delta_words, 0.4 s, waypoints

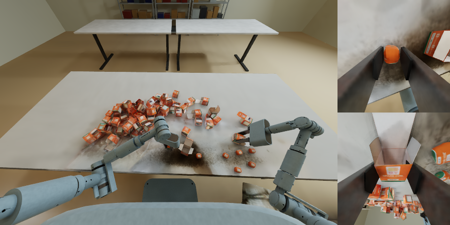R 473 681 295, -35 92 17, -42 0 -91, 48. L -2 694 239, 14 99 -3, 91 -14 -38, 32. Base. Camera 717, -1 80 60, 100 1 0

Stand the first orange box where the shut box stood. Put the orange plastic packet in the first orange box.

R close 4 L away 1 tipaway 0 close 9 B500500500
